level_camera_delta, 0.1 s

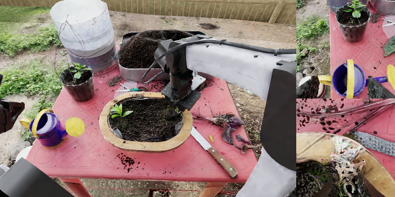R 104 456 385, 13 97 18, 76 3 -66, 23. L -352 334 294, 6 53 84, 98 12 -15, 54. Camera 574, -1 73 68, 100 1 0

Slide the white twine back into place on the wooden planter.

R500491511504515509496 L500500500500500500501
